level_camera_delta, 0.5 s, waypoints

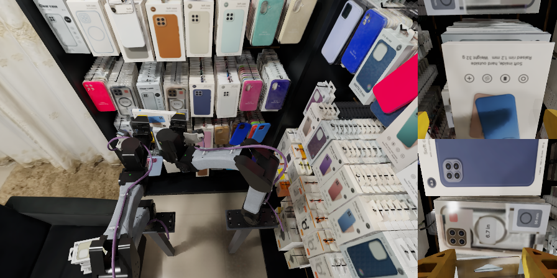R -93 623 563, 12 6 99, 0 100 -6, 50. L -232 630 537, 0 3 100, 0 -100 3, 93. Camera 1192, 2 80 60, 100 -2 0

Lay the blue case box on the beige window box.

R494500494500498500496 L500490500502501500501
